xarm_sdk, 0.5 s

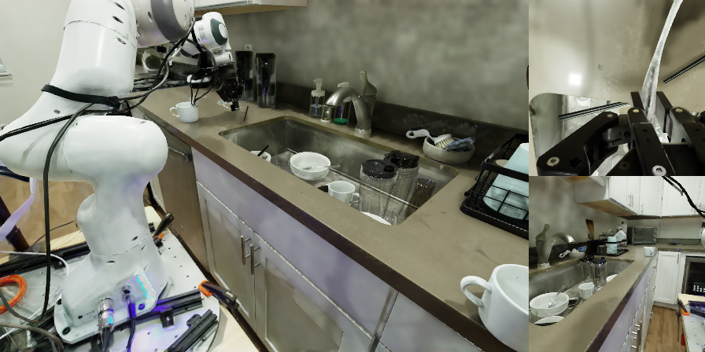R 564 421 66, 5 -28 -96, 98 18 0, 18. Camera -21 -494 349, 55 67 -50, 77 -63 0
arm.set_servo_cartesian([563.8, 421.0, 66.0, 179.8, 16.3, 100.3])
arm.set_gripper_position(175)

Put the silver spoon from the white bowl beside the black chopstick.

arm.set_servo_cartesian([553.0, 436.6, 35.4, 180.2, 15.8, 97.0])
arm.set_gripper_position(0)
